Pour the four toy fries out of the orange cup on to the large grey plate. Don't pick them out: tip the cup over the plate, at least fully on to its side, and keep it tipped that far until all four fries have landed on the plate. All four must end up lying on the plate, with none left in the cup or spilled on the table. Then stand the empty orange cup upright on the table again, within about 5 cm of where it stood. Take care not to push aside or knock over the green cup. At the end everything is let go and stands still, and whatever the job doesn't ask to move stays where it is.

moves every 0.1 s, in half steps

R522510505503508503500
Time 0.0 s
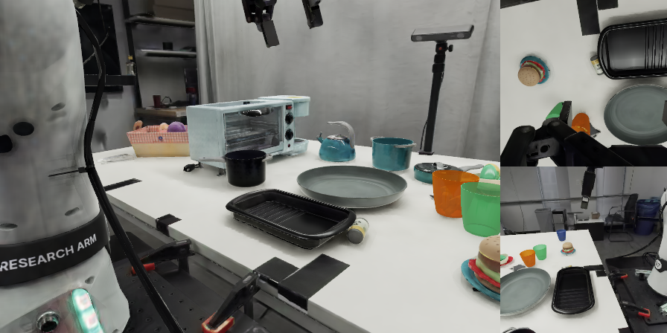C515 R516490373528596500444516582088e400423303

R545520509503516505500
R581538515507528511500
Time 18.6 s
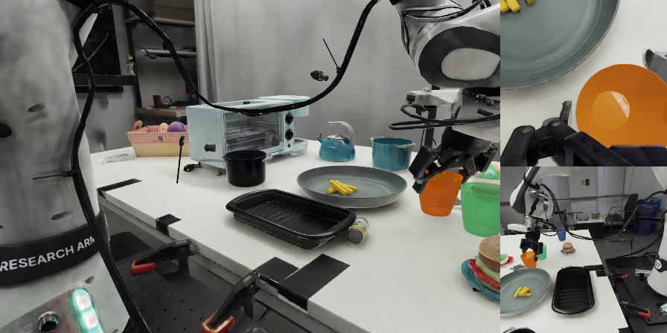C515 R591560403492590542598501517087e500434354

R502454478
R505418457
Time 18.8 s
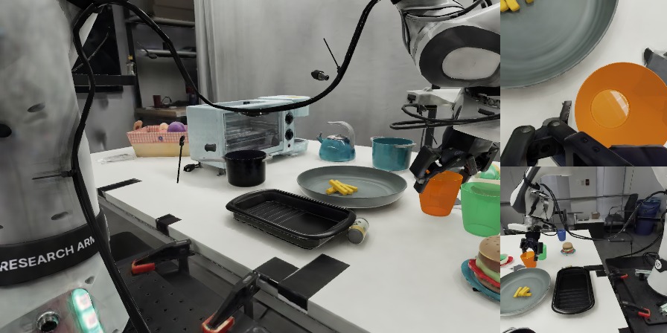C515 R591559403492590542599500517087e499434353

R507386438
R503372430
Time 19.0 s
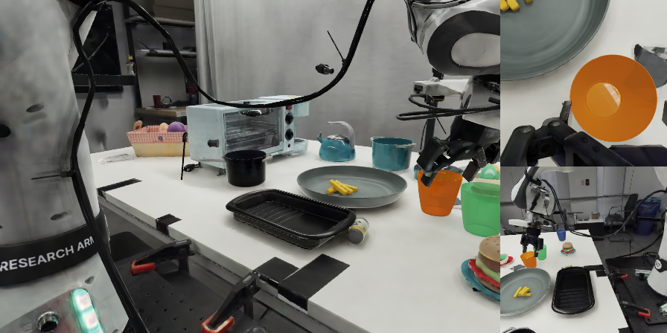C515 R593553399493590543599499516087e498431352

R498374428
R489408447
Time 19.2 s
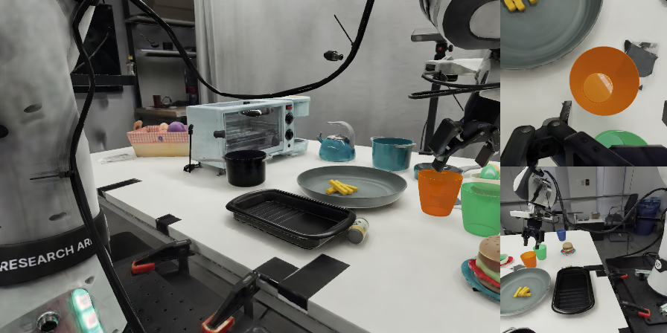C515 R595545395494590543599499516087e495428349

R484442466
R478472482
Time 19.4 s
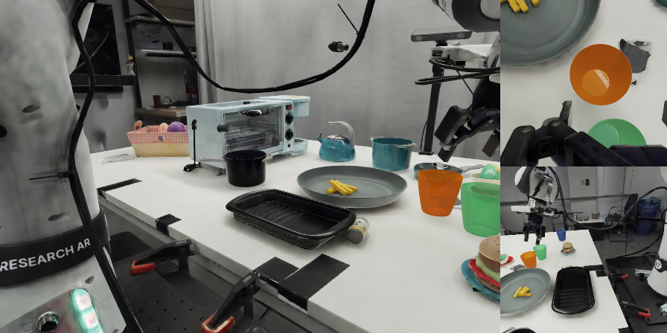C515 R595541393494590544599499516087e494427348

R476486488496496505500
R478488489496496505500
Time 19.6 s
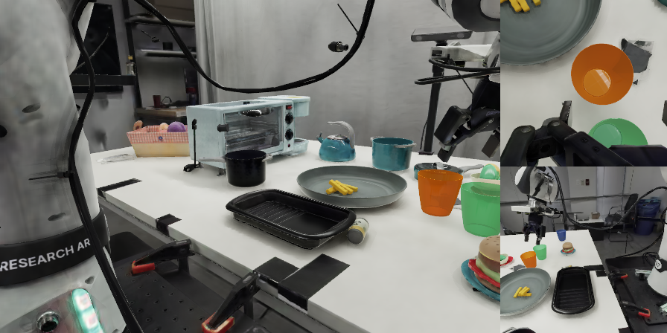C515 R595541393493590543599499516087e494427348

R481486489
R485484490
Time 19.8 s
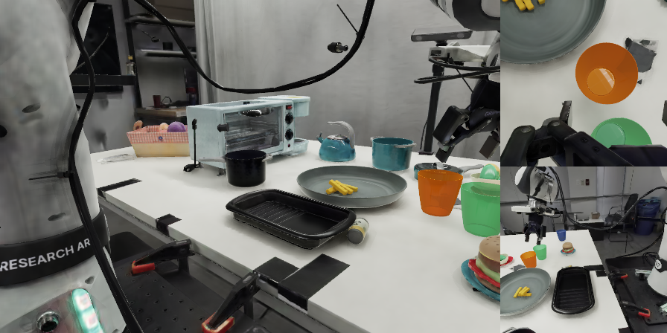C515 R594541392492590543598500517087e494426348

R488484493
R492488494
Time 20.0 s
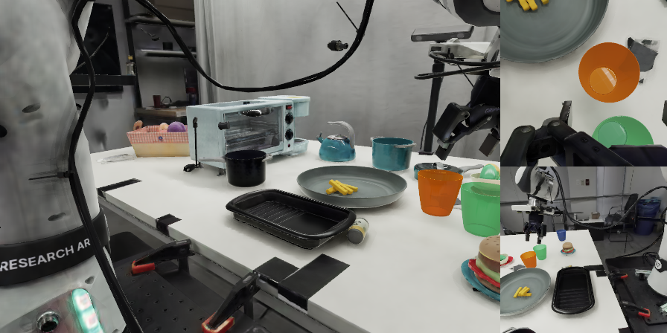C515 R593540392492590542598501518087e493426347

R494494498
hold
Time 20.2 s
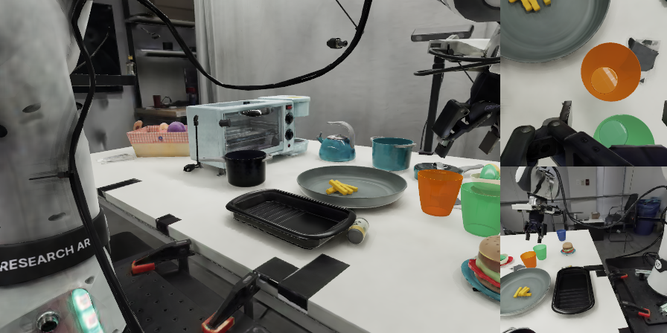C515 R593539391491590542598501518087e492425347

hold
R502504501
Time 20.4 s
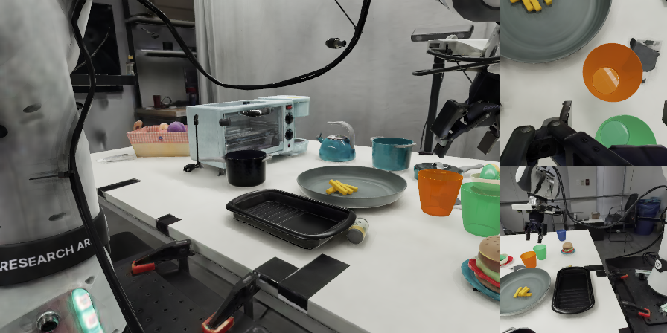C515 R592539391491590542598501518087e492425347

R503504500
R506502499
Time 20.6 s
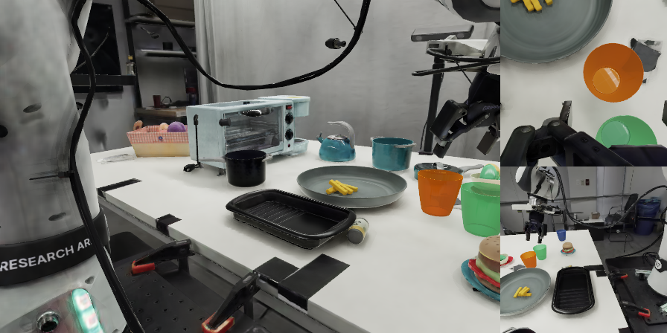C515 R592539391491590542598501518087e492425347

R506502499
R504502501
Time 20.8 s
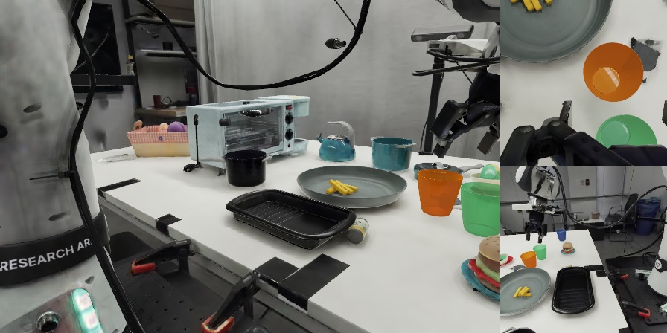C515 R592539391491590542598501518087e492425347

R504502501
R504502501
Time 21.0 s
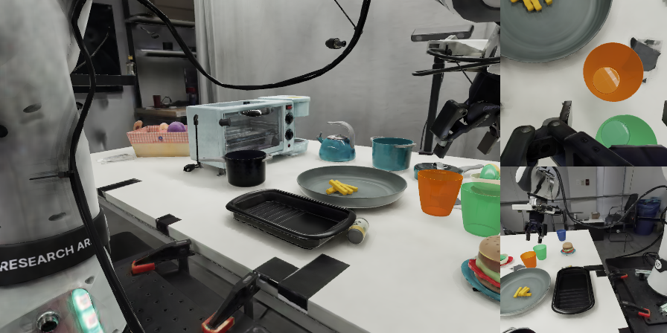C515 R592539391491590542598501518087e492425347

R504502501
R504502501
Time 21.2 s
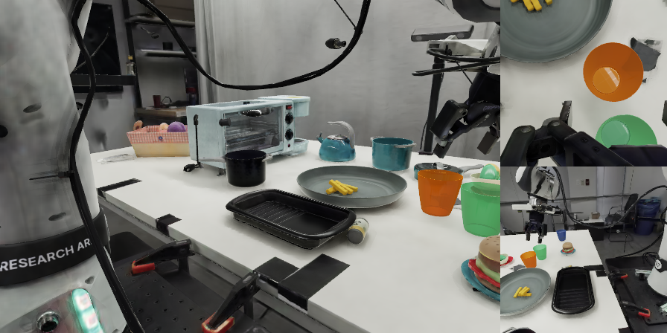C515 R592539391491590542598501518087e492425347

R504502501
R504502501
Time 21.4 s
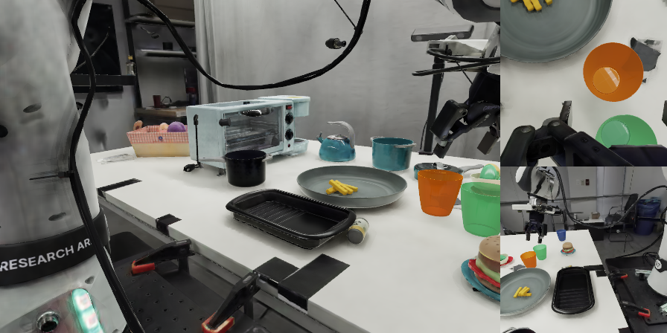C515 R592539391491590542598501518087e492425347

R504502501
R504502501
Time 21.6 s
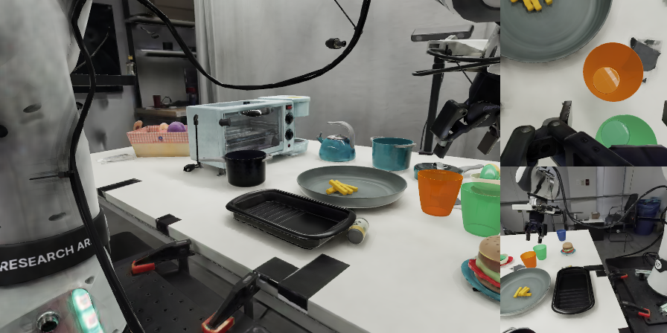C515 R592539391491590542598501518087e492425347

R504502501
R504502501
R504502501
done
